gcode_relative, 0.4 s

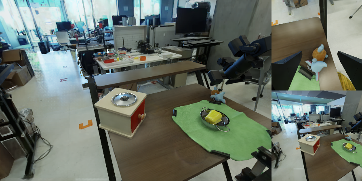R 612 -145 81, 57 -12 -81, -22 -98 0, 82. Camera 192 457 372, 83 -30 -46, -35 -93 -3

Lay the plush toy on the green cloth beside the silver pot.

G91 G1 X7.3 Y-2.4 Z-34.2 A0.0 B-0.1 C-0.4 S67.5
